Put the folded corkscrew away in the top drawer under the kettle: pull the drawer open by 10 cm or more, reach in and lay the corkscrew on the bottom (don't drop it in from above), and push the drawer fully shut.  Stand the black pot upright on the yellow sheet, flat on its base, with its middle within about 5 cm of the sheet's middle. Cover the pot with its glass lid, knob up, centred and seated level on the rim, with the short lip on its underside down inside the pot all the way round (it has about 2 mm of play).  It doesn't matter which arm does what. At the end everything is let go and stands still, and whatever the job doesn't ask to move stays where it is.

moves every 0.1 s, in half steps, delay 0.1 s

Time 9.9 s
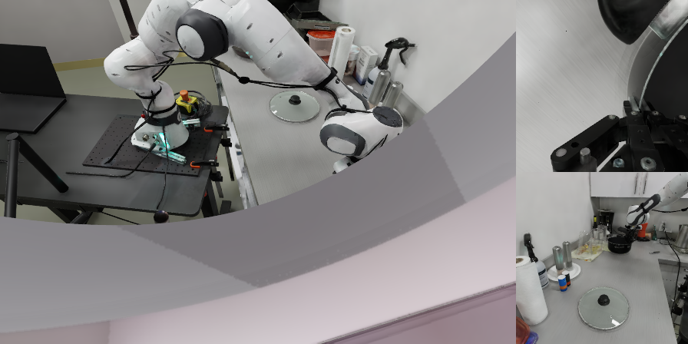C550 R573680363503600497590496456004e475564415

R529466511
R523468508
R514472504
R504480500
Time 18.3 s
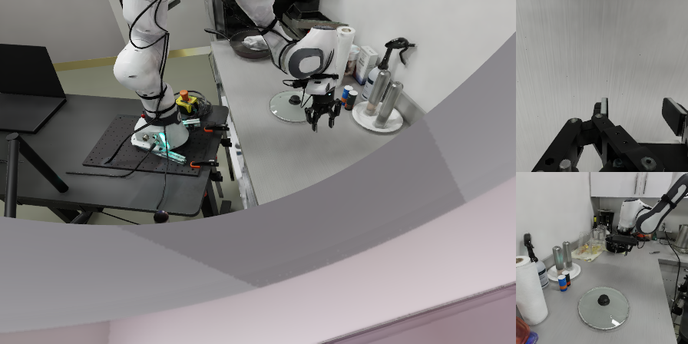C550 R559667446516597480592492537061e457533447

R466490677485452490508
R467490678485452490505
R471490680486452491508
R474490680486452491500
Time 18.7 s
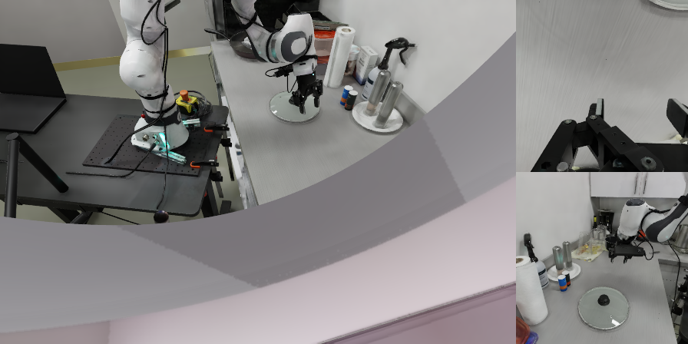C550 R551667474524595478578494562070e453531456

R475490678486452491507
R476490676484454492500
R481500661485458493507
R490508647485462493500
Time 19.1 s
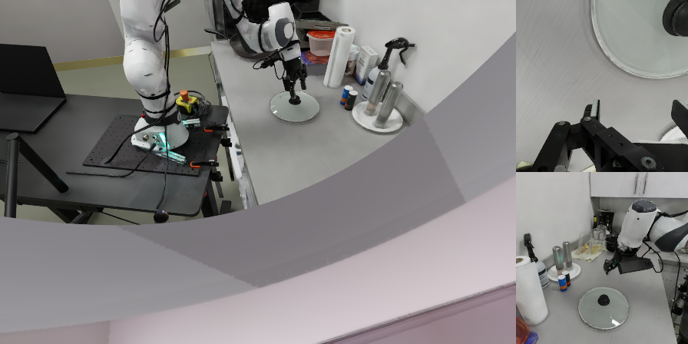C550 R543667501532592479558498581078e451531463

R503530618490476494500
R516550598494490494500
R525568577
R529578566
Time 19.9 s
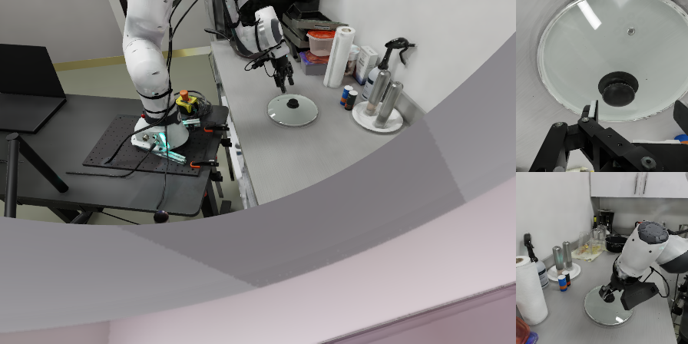C550 R537677519535591479548502588080e457537472

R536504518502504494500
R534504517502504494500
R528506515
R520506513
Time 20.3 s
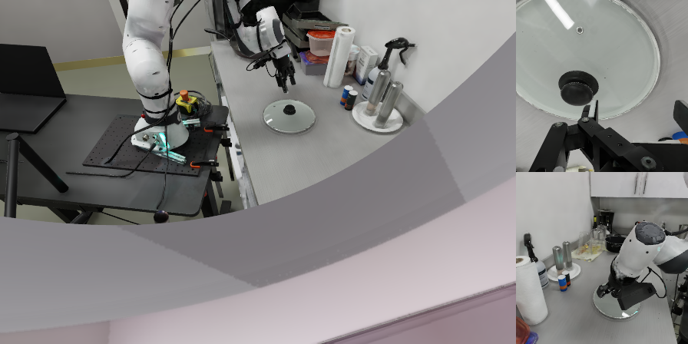C550 R540677520536591479549500587080e458538473

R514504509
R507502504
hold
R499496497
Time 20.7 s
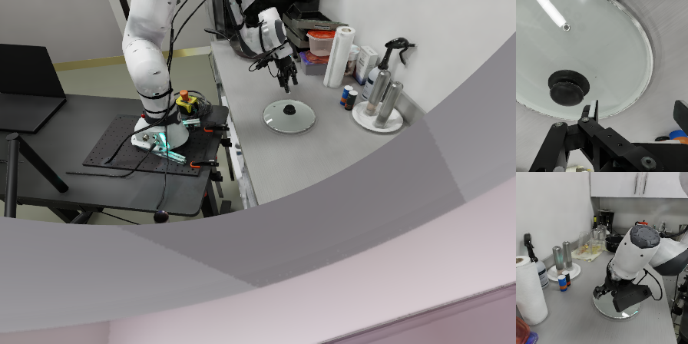C550 R542678522537591479549500587080e460540474

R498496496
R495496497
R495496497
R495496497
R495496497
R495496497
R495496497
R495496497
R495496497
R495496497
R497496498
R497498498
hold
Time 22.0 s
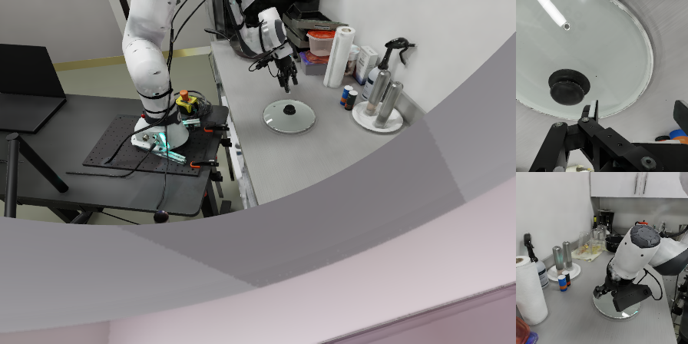C550 R542678521537590479549500587080e459539474

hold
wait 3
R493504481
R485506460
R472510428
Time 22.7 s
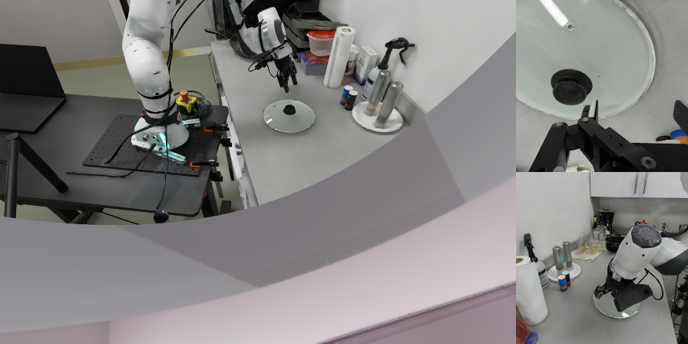C550 R541678519537590478549501587080e459539473

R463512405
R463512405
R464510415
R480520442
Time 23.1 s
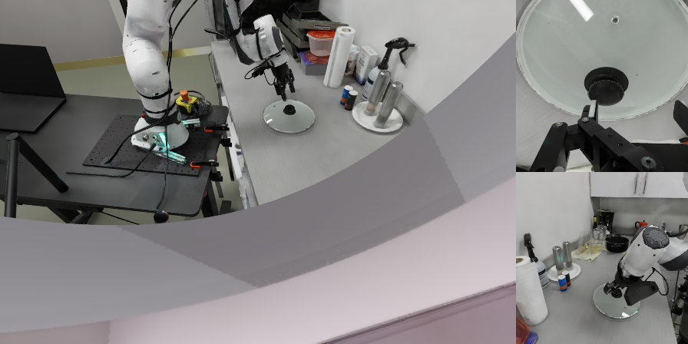C550 R537681505537590477549502587080e457536470

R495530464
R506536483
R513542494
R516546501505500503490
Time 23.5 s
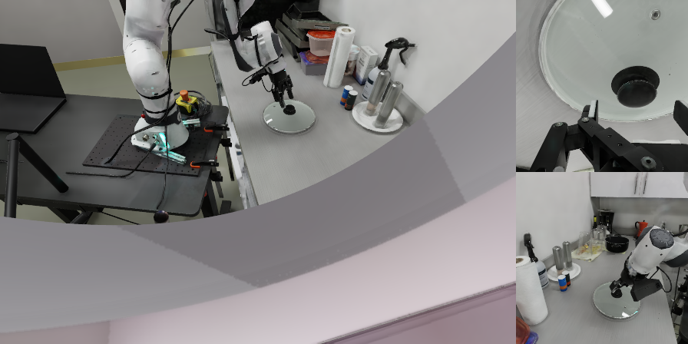C550 R535683499538590477549501587080e457536468

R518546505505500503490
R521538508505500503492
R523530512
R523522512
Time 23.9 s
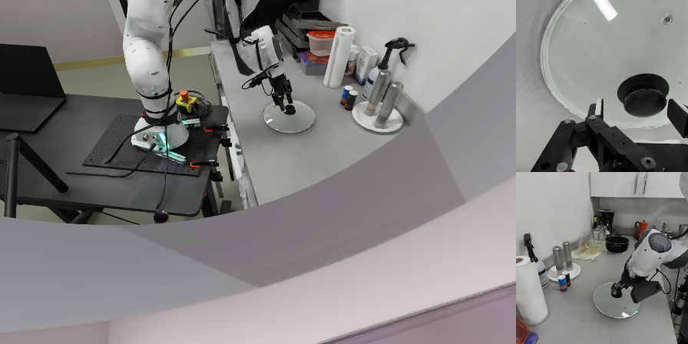C550 R535687498537590477550502587070e459537469

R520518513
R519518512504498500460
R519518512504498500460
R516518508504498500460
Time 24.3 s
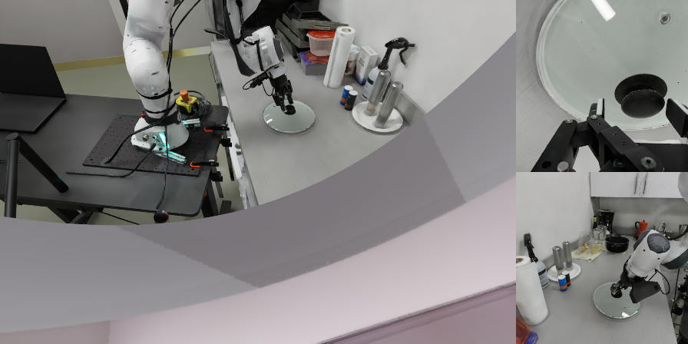C550 R536687499537590478549501587058e460538469

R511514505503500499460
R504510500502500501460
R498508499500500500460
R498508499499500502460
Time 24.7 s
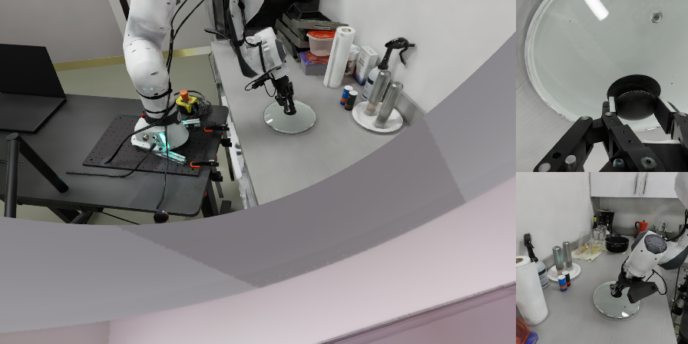C550 R538688500537590479549500587045e461539469

R498508499499500502460
R498508499
R498508499
R498508499
R498508499
R498508499
R498508499
R498508499
R498508499
R498508499
R497508501
R497508501
R498508499
R498484499
R498460499
R501438491
R504418483
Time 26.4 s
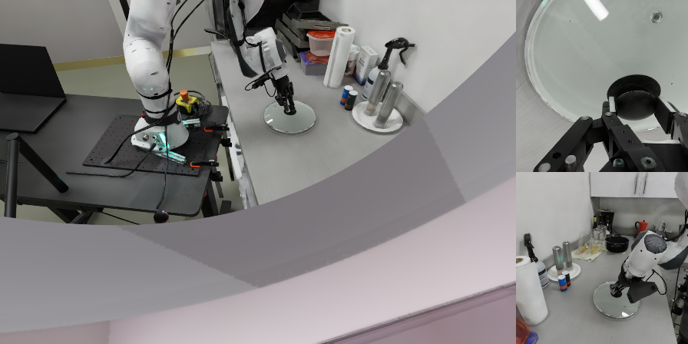C550 R538688500536591479550500587045e461539468

R515406457
R523400434
R532398397
R539400371
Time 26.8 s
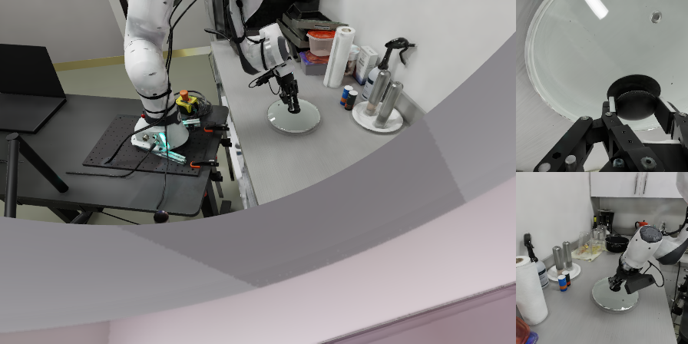C550 R544681492536591479550500587045e459536464

R545400354
R547400347
R547400352
R545400358
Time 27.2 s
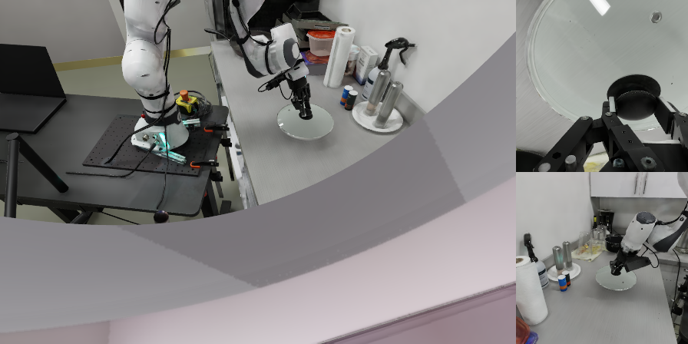C550 R553674472536591479551501586045e457534456

R547400362
R552400365
R560400365
R562402364
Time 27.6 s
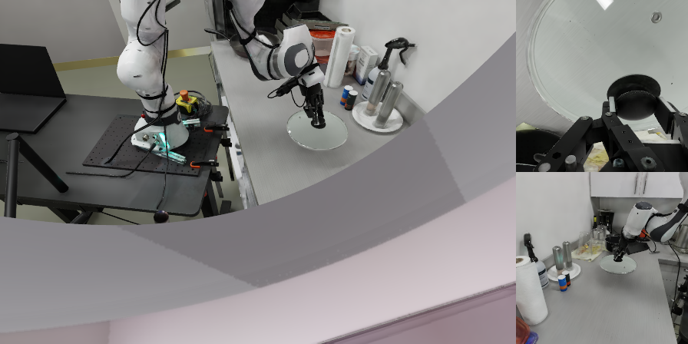C550 R561666449535591479551501586045e455532448

R562414362
R560424360
R557444358501494498490
R557460358501494498490
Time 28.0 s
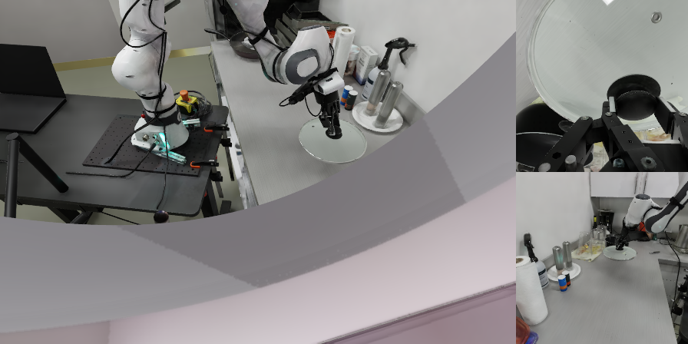C550 R570657421535591478551501586045e455533440

R558472357501494498490
R563478355502494497490
R568478356502494497490
R570474355502494497490
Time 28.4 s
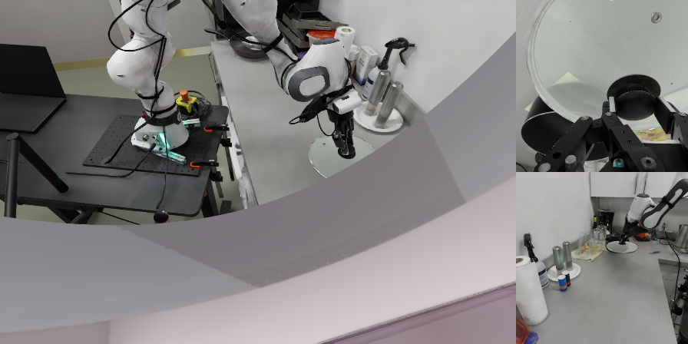C550 R575657399535591478552501586045e458537432

R578474358502494497490
R584472359501494498490
R599472366500494500490
R612472372500494500490
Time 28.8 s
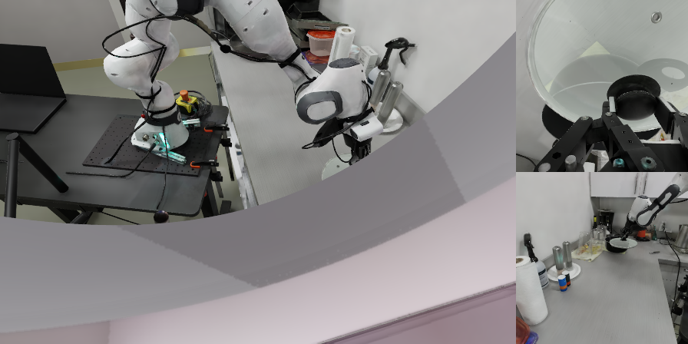C550 R583657371536591477552501585045e464547420

R619474391503492499490
R618476407504492498490
R604480433504494498490
R588482454504494498490
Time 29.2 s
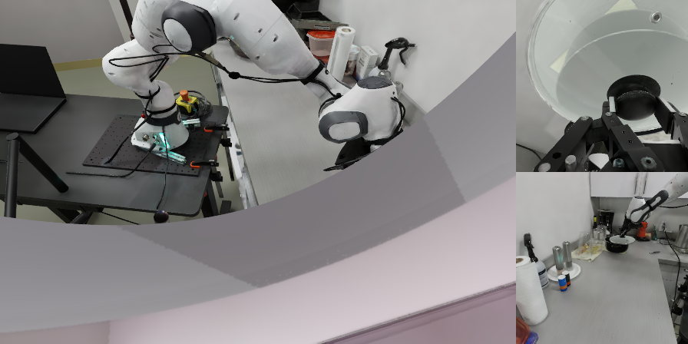C550 R595658353535591477552502586045e471560412

R573488475504494498490
R563492486504492498490
R550484499504492498490
R537478509506494499490
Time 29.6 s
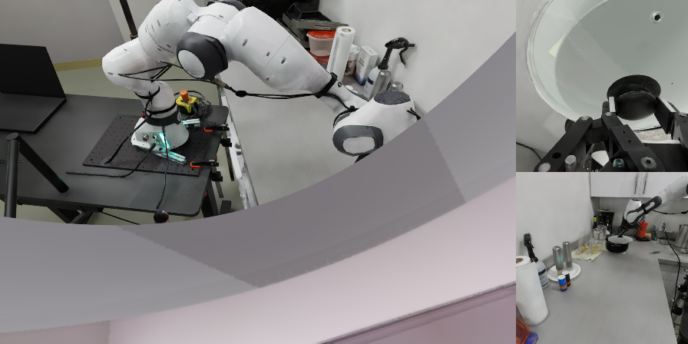C550 R602661347536590476552502586045e475570408

R525478516504494500490
R519478522504494500490
R516478524504492500490
R516478524504492500490
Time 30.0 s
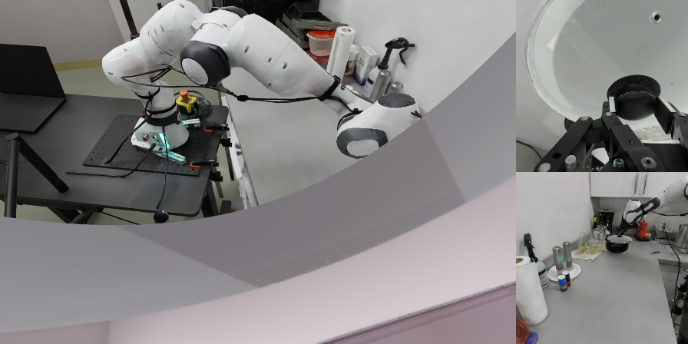C550 R604661347537590477551501586045e476573408

R514478523503494502490
R511478516
R506480509
R502484501
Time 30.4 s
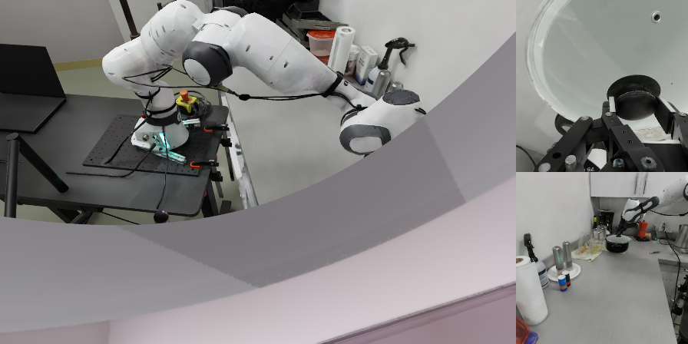C550 R606660350536591479549500587045e477574409

R496492495
R494496494
R493498496
R493498496
R499500494
R506502494
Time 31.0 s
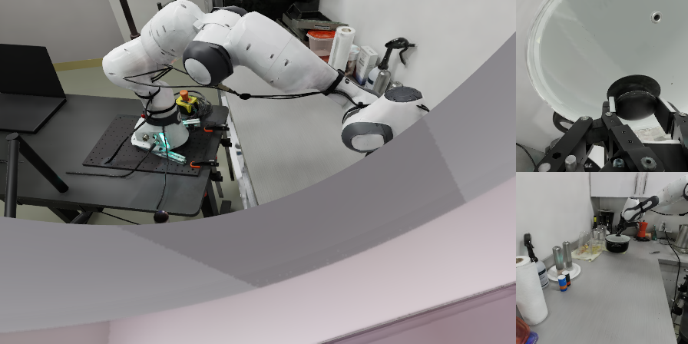C550 R606659350536591479549500587045e477574409

R512504496
R519506496
R519510496
R519516500
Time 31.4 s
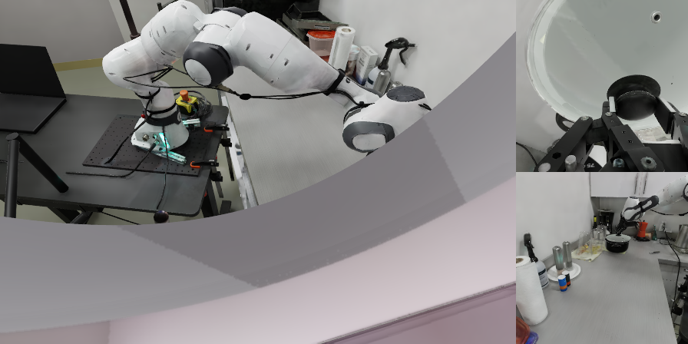C550 R606658348536591479549501587045e477575409

R517516504
R514514504
R514510504
R512508503
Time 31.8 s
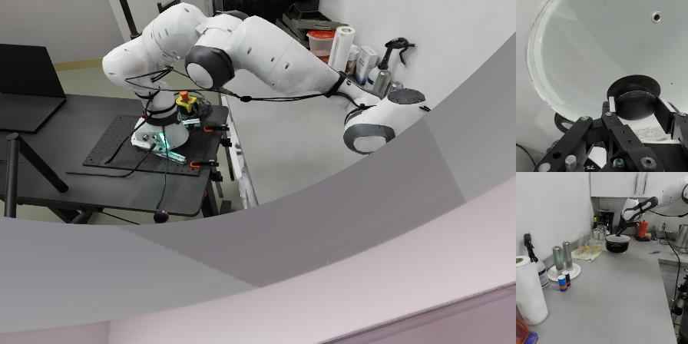C550 R607660348535591479549500587045e478576409

R512506503
R512506503
R511506502
R509504501
